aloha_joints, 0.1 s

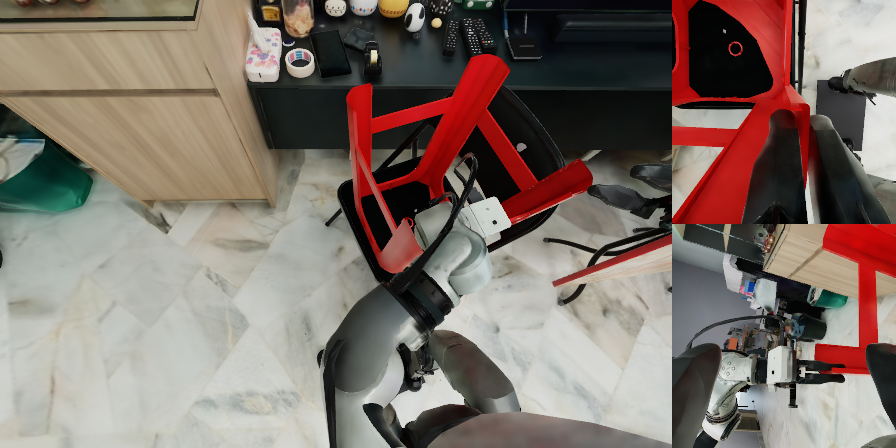R joints -1 -60 -46 27 107 92 15, 261 -268 546, 71 69 -12, 12 -29 -95, 75. L joints -68 5 -57 19 -6 65 -55, 292 -85 402, 7 -39 -92, -100 -2 -7, 6. Camera 210 140 888, 34 -13 -93, -34 -94 1
[-1.191, 0.087, -0.996, 0.325, -0.097, 1.136, -0.962, 0.08, -0.019, -1.048, -0.796, 0.479, 1.873, 1.608, 0.269, 0.99]

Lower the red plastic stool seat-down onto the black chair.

[-1.189, 0.086, -0.992, 0.320, -0.093, 1.143, -0.955, 0.00, -0.019, -1.048, -0.796, 0.479, 1.873, 1.608, 0.269, 1.00]
